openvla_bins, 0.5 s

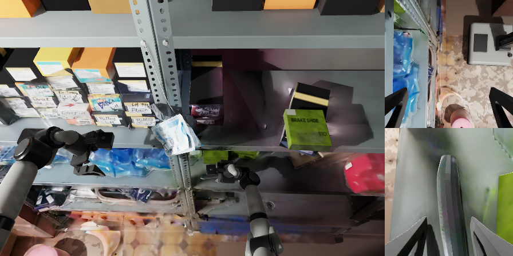R 117 223 1274, -45 34 82, -3 -93 37, 47. L -273 103 841, 48 52 71, -2 81 -58, 89. Base. Camera 816, -4 -58 -82

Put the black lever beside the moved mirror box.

128 128 133 128 128 128 11 128 128 128 128 128 128 252 128 128 128
